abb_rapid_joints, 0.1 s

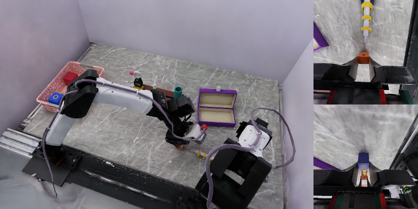R joints -21 73 38 -55 1 79, 173 -334 40, 1 -1 -100, -99 16 -1, 34. L joints -63 127 97 -33 16 32, 206 -159 37, -4 -53 -85, -99 14 -4, 34. Camera -211 -204 799, 59 21 -78, 33 -95 -1
T_ROB_R: MoveAbsJ [-20.6,72.9,38.3,-55.4,0.5,78.7], vmax, fine, tool0;
T_ROB_R: g_MoveTo 33.9;
T_ROB_L: MoveAbsJ [-62.5,126.8,97.1,-33.0,16.4,31.8], vmax, fine, tool0;
T_ROB_L: g_MoveTo 33.8;

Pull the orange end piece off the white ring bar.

T_ROB_R: MoveAbsJ [-20.6,72.8,38.4,-55.4,0.0,78.1], vmax, fine, tool0;
T_ROB_R: g_MoveTo 0.0;
T_ROB_L: MoveAbsJ [-61.3,124.1,92.9,-34.3,16.7,33.4], vmax, fine, tool0;
T_ROB_L: g_MoveTo 0.0;
